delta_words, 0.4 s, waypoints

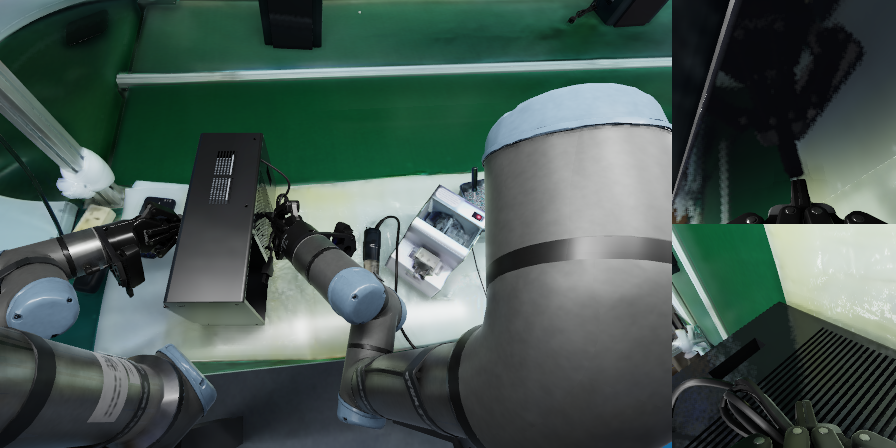R -103 638 338, -53 50 69, -18 73 -66, 1. L -273 658 335, 72 41 56, -14 88 -46, 0. Camera 753, 4 89 45, 100 -5 0

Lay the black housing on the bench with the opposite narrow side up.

R right 2 down 2 near 1 tipaway 0 close 1 L left 3 down 1 away 1 close 1
